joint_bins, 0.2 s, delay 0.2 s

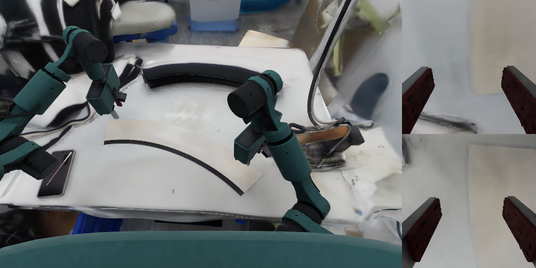R joints 139 -125 63 76 -5 -137 -6, 424 -152 62, -8 -8 -99, -72 70 0, 48. L joints -140 -85 130 -77 -30 110 50, 615 320 61, 1 2 -100, -100 -1 -1, 50. Base. Head 0 58. Camera 162 0 607, 53 2 -85, 0 -100 -2

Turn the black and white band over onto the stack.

127 128 128 128 128 129 128 148 129 128 128 128 128 128 128 147 128 128 128 128 128
